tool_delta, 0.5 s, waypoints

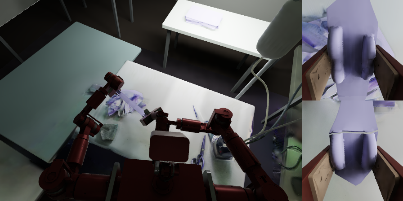R -6 1036 465, -31 89 34, 77 2 64, 35. L -227 1028 668, 0 96 27, 64 -21 74, 37. Camera 1142, 2 87 50, 100 -2 0

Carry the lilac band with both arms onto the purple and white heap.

R506503530500503499465 L517498525499501499463
